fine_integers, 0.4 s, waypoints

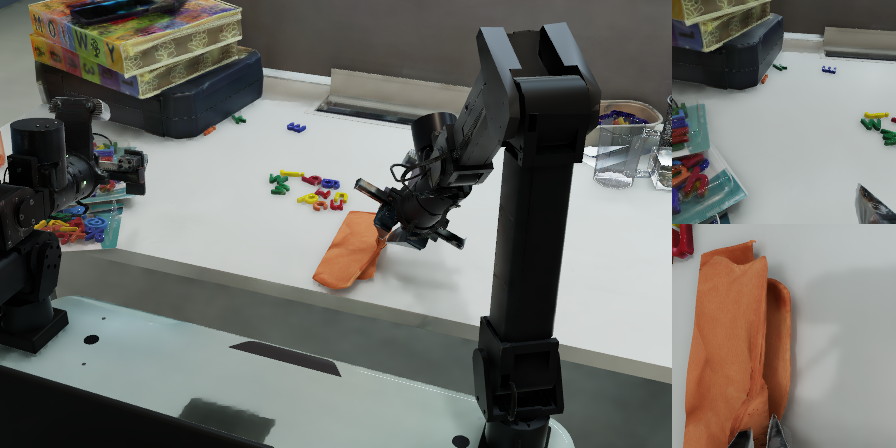R 325 -67 32, 40 51 -76, 15 -86 -49, 9. L 241 311 130, 98 6 -19, 6 -100 3, 88. Camera -676 -330 673, 81 28 -52, 32 -95 1
32529,-6748,3164,-25352,-492,-5964,885,24133,31128,13015,-24039,-1095,-19946,8780

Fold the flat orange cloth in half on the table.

32334,-6697,2951,-25335,-534,-5836,0,24134,31132,13023,-24035,-1095,-19948,8780
